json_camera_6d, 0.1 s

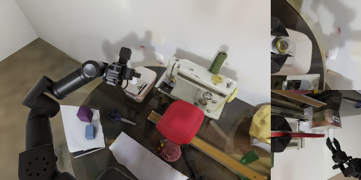R 220 259 691, -19 -82 53, 0 -54 -84, 11. L -9 -95 885, 26 -6 96, 92 32 -23, 41. Camera 899, -1 -54 -84
{"right": {"position": [0.220, 0.259, 0.691], "rotation": [-0.982, 0.161, -0.100, -0.004, -0.544, -0.839], "gripper": 0.011}, "left": {"position": [-0.009, -0.095, 0.885], "rotation": [0.291, -0.946, -0.143, 0.920, 0.318, -0.229], "gripper": 0.041}}

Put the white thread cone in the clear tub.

{"right": {"position": [0.193, 0.245, 0.705], "rotation": [-0.978, 0.170, -0.117, 0.009, -0.531, -0.847], "gripper": 0.000}, "left": {"position": [-0.007, -0.076, 0.914], "rotation": [0.295, -0.947, -0.131, 0.921, 0.318, -0.226], "gripper": 0.028}}
